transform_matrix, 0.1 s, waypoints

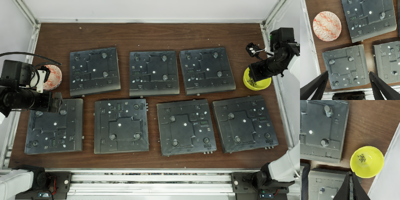R 399 -399 111, 24 6 -97, 31 -95 2, 4. L 266 362 162, 32 -4 -95, -13 -99 0, 88. Camera -1 6 861, 36 0 -93, 0 -100 0
right matrix: 0.921 0.309 0.238 0.399 0.304 -0.951 0.060 -0.399 0.245 0.018 -0.969 0.111; gripper: 0.004
left matrix: 0.938 -0.133 0.322 0.266 -0.125 -0.991 -0.043 0.362 0.324 0.000 -0.946 0.162; gripper: 0.088

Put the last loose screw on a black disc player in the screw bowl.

right matrix: 0.935 0.269 0.233 0.409 0.258 -0.963 0.075 -0.431 0.244 -0.010 -0.970 0.100; gripper: 0.000
left matrix: 0.938 -0.133 0.321 0.265 -0.126 -0.991 -0.042 0.362 0.324 -0.001 -0.946 0.163
